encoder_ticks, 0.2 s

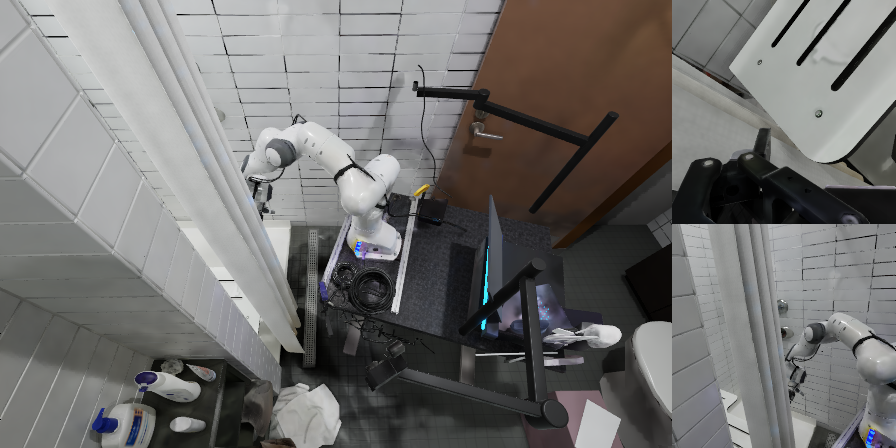R joints -20 74 8 -89 51 121 70, 523 67 -203, -11 82 -56, 72 -32 -62, 85. Camera -79 699 1120, 16 -55 -82, -96 -27 0
1825,2886,2136,1039,2631,3425,2845,85

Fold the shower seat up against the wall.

1827,2993,2148,1147,2666,3429,2867,85
